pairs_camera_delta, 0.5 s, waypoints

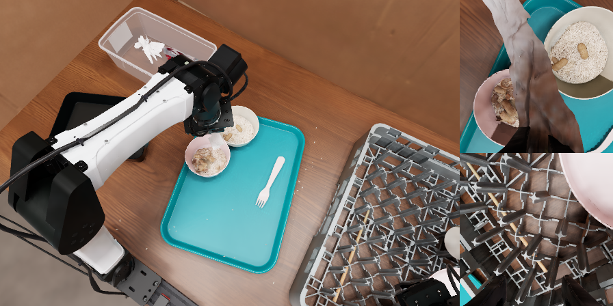R 320 263 532, 4 10 99, 41 91 -11, 36. L -43 -65 691, 4 16 99, 98 -17 -1, 6. Camera 773, -1 -37 -93

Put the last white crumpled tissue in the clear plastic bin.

R: position x=-130 y=-125 z=+63 rotation rx=-0.9 ry=+3.8 rz=-25.0 grip=-1 | L: position x=-95 y=-166 z=+28 rotation rx=+4.9 ry=-1.2 rz=-30.1 grip=-5
